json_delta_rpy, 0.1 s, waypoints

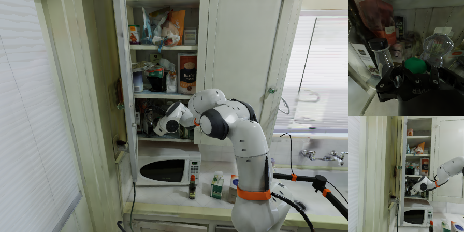R 828 -76 473, 91 -31 -26, -32 -95 0, 67. Camera -240 526 978, 77 -52 -37, -55 -83 0

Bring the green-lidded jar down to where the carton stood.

{"arm": {"position": {"x": -2.3, "y": 0.8, "z": 0.1}, "rotation": {"roll": 0.1, "pitch": 0.2, "yaw": -0.1}, "grip": 0.90}}
